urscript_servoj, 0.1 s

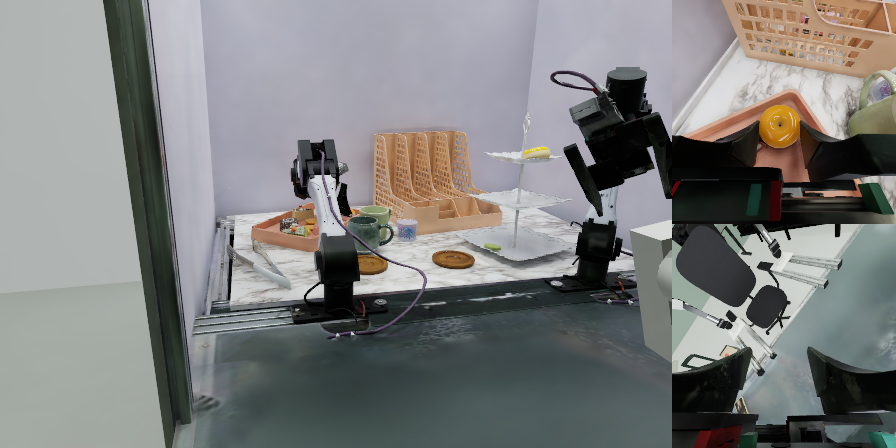R joints 140 61 62 -21 -5 26, -282 -91 297, -76 56 -34, 65 61 -45, 88. L joints -2 149 125 -24 61 42, 592 159 46, 30 -88 -37, -94 -34 3, 59. Camera -875 492 478, 93 -19 -30, -20 -98 0
servoj([2.4449, 1.0690, 1.0815, -0.3604, -0.0842, 0.4618]) # right
rq_move(0) # right
servoj([-0.0339, 2.6027, 2.1805, -0.4107, 1.0580, 0.7387]) # left
rq_move(84) # left

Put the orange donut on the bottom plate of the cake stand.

servoj([-0.0341, 2.6021, 2.1821, -0.3892, 1.0662, 0.7462]) # left
rq_move(126) # left
